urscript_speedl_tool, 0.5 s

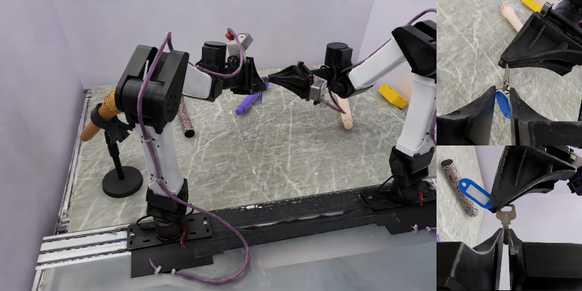R 159 490 869, -97 3 -22, -4 -100 4, 6. L 119 497 848, 78 20 59, 62 -35 -70, 19. Camera 687, 0 65 76, 100 1 0

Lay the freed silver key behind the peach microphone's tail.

speedl(in_tool([0.002, 0.001, 0.002, 0.00, 0.03, 0.00]), a=5) # right
rq_move(255) # right
speedl(in_tool([0.000, -0.001, 0.000, -0.07, 0.00, -0.27]), a=5) # left
rq_move(215) # left
